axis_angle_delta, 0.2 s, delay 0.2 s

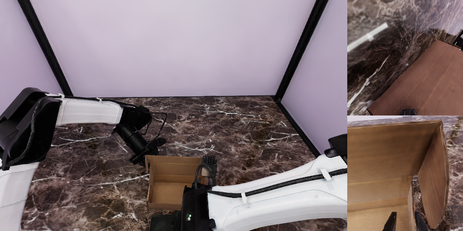R 176 -80 104, 87 -17 -45, -20 -98 -2, 22. L 254 56 52, -48 -62 -61, -9 -66 74, 0. Camera -87 1 580, 76 0 -65, 0 -100 -1

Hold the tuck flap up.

right position: -5.9 2.3 1.3; rotation: -0.83 0.18 0.53 8.8; gripper: 1.2
left position: 0.0 0.0 0.0; rotation: 0.51 0.62 0.60 0.1
